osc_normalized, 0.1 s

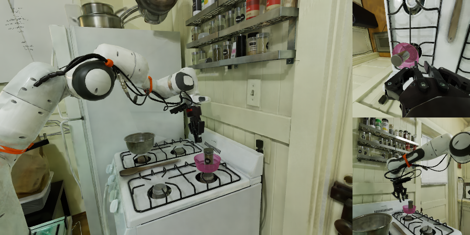R 688 187 164, -2 -29 -96, 4 96 -29, 24. Camera 273 -532 468, 38 90 -22, 91 -40 -6

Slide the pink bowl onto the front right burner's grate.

[0.000, 0.000, 0.000, 0.000, 0.000, 0.000, 0.45]
